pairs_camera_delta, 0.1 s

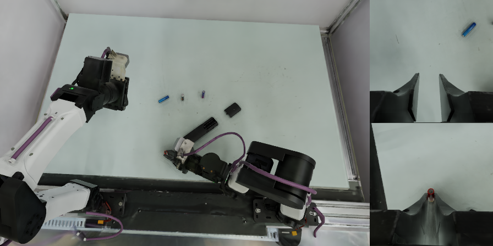R -58 104 807, -88 -33 34, 44 -84 32, 11. L -208 -75 774, 14 -23 96, 97 24 -8, 33. Camera 821, 1 -36 -93

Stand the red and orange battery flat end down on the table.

R: position x=+2 y=+2 z=+0 rotation rx=-0.6 ry=+0.3 rz=-0.3 grip=+23 | L: position x=+37 y=-35 z=+9 rotation rx=+12.8 ry=+11.5 rz=+5.6 grip=+1
